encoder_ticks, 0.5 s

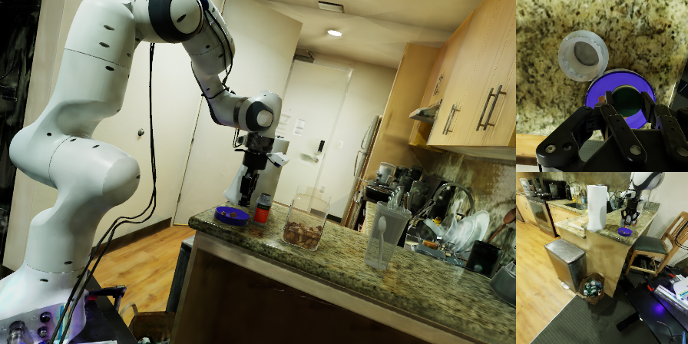R joints 29 3 -19 -121 -1 123 -115, 544 91 73, -1 -2 -100, -82 -57 2, 39. Camera -205 -668 351, 70 69 -16, 71 -66 26
2374,2079,1835,675,2037,3452,740,39

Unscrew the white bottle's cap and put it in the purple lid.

2372,2106,1835,631,2064,3525,748,0
